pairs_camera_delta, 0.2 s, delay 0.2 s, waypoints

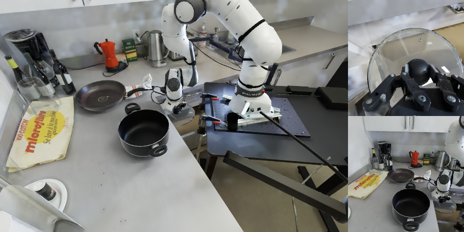R 21 -47 1219, 6 34 94, 98 -17 0, 47. Camera 1136, 0 -73 -68

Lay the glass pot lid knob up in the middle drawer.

position x=+20 y=+44 z=+41 rotation rx=-7.3 ry=-8.6 rz=-0.2 grip=-41
